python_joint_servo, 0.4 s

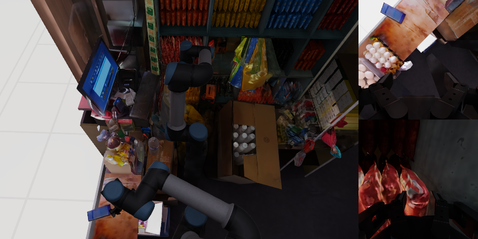R joints -273 -73 98 -12 109 172, 23 -924 607, -36 -91 -21, -92 32 20, 41. L joints -203 -116 115 -90 -90 17, 337 237 658, 2 -1 -100, -65 -76 -1, 85. Camera 77 434 1805, 3 -51 -86, -100 -7 0
right.servo_j([-4.756, -1.281, 1.711, -0.201, 1.898, 3.008])
right.gripper.move(0.041)
left.servo_j([-3.552, -2.025, 2.007, -1.575, -1.574, 0.298])
left.gripper.move(0.085)

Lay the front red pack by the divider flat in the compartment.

right.gripper.move(0.033)
